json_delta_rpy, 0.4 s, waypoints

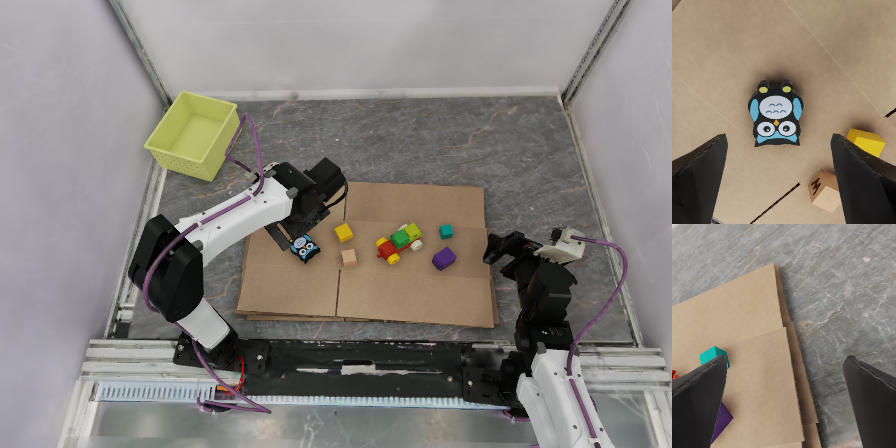R 275 -288 117, 97 -1 -24, -10 -92 -38, 85. L 265 170 113, 33 34 -88, 75 -66 3, 75. Camera -166 -6 977, 46 10 -88, 13 -99 -4

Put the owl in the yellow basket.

{"left": {"position": {"x": -5.3, "y": -10.1, "z": -21.1}, "rotation": {"roll": 1.8, "pitch": 2.2, "yaw": 1.5}, "grip": 0.87}}
